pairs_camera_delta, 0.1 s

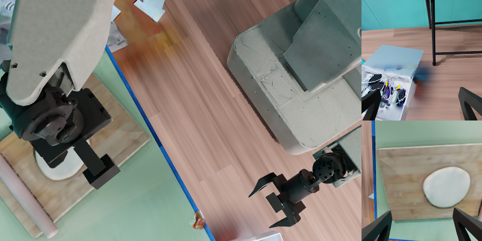R -168 22 615, -1 20 98, -78 62 -13, 70. L 216 234 966, -63 59 51, -51 -81 30, 89. Base. Camera 763, 0 -20 -98

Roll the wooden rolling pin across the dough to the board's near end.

R: position x=+0 y=+0 z=+0 rotation rx=+0.1 ry=+0.0 rz=-0.1 grip=+1 | L: position x=+0 y=+0 z=+0 | base forward=+10 left=+0 turn_left=+0.0
